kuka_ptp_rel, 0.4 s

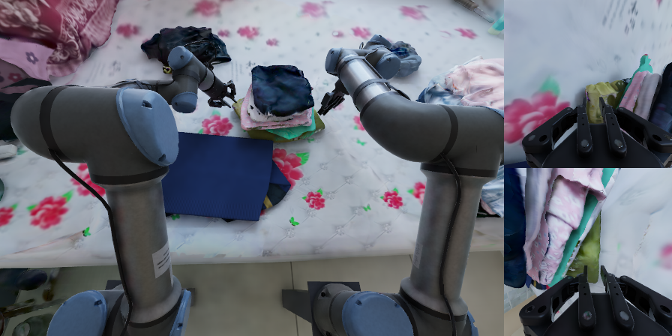R joints -92 -144 -53 -91 115 -38, 739 -355 53, -26 43 -86, 44 -74 -51, 28. L joints -90 -133 -83 -38 61 -31, 769 46 62, 25 -48 -84, 38 -75 54, 28. Camera 75 -22 762, 47 -3 -88, 0 -100 4

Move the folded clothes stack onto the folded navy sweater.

R: PTP_REL {A1 0.10, A2 0.03, A3 -0.50, A4 0.52, A5 0.03, A6 0.11}
R: GRIP(27.9)
L: PTP_REL {A1 -0.18, A2 -0.49, A3 0.25, A4 0.29, A5 0.05, A6 -0.20}
L: GRIP(27.7)
